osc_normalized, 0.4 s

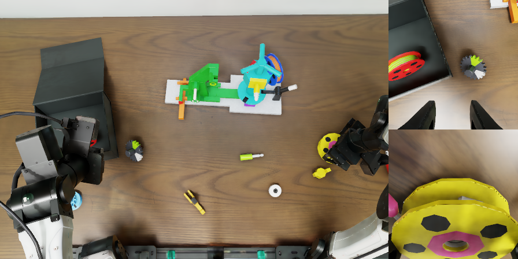R 298 -341 26, 14 22 -96, -77 64 3, 84. L 235 276 210, 56 -9 -82, -17 -99 0, 27. Camera 42 40 915, 33 2 -94, 0 -100 -2

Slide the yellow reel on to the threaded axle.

[-0.037, 0.076, 0.136, -0.195, -0.054, 0.310, 0.06, 0.000, 0.000, 0.000, 0.000, 0.000, 0.000, 0.40]
